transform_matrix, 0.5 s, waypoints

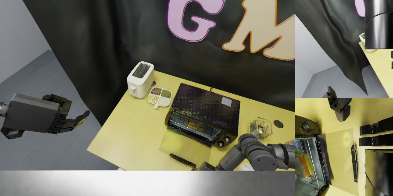R 140 -297 84, 65 -29 -70, 2 -91 40, 49, tips -107 -44 148, -125 -94 147, -104 -114 146, -51 -80 41, -34 -101 42. L 354 402 364, 90 29 -33, 29 -96 -4, 163, tips -105 6 160, -199 182 118, -177 207 118, -47 84 40, -29 104 40. Base. Camera 36 0 850, 59 0 -81, 0 -100 0
right matrix: 0.757 0.023 0.653 0.140 0.280 -0.914 -0.293 -0.297 0.590 0.405 -0.698 0.084; gripper: 0.049; thumb: -0.107 -0.044 0.148; index: -0.125 -0.094 0.147; middle: -0.104 -0.114 0.146; ring: -0.051 -0.080 0.041; little: -0.034 -0.101 0.042
left matrix: 0.324 0.292 0.900 0.354 0.061 -0.956 0.288 0.402 0.944 -0.038 -0.327 0.364; gripper: 0.163; thumb: -0.105 0.006 0.160; index: -0.199 0.182 0.118; middle: -0.177 0.207 0.118; ring: -0.047 0.084 0.040; little: -0.029 0.104 0.040
base: 0.000 0.000 0.000

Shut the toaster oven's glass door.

right matrix: 0.764 0.029 0.645 0.145 0.280 -0.915 -0.290 -0.301 0.582 0.402 -0.707 0.056; gripper: 0.047; ring: -0.052 -0.080 0.041; little: -0.035 -0.101 0.042
left matrix: 0.322 0.291 0.901 0.354 0.061 -0.956 0.287 0.402 0.945 -0.037 -0.326 0.364; gripper: 0.162
